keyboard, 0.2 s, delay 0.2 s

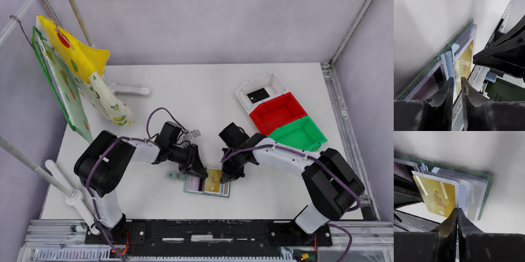R 63 939 314, -34 94 3, 93 34 -13, 0. L -3 943 337, 85 50 -14, 49 -87 -10, 10. Camera 972, -3 88 48, 100 3 0

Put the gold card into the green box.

L> x1
